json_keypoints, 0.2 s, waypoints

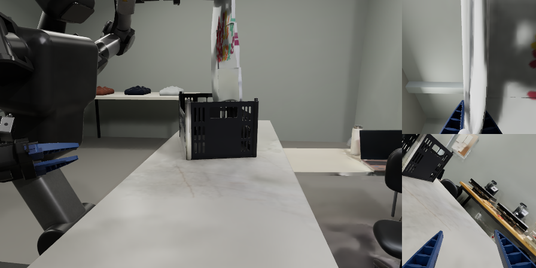R 208 -262 154, 77 64 7, 45 -61 65, 59. L 398 376 654, 96 27 8, 7 2 -100, 11. Camera 590 -854 337, -14 97 -21, 99 15 0
{"right": {"points": [116.0, -339.0, 146.3, 190.1, -238.2, 128.4, 226.1, -286.8, 179.7]}, "left": {"points": [283.3, 343.3, 645.0, 399.5, 376.5, 638.6, 397.2, 375.8, 669.9]}}

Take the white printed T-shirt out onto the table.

{"right": {"points": [121.9, -338.7, 149.9, 194.8, -236.9, 132.1, 232.3, -286.2, 182.0]}, "left": {"points": [283.0, 342.5, 668.9, 398.3, 375.4, 679.8, 395.0, 374.4, 699.5]}}
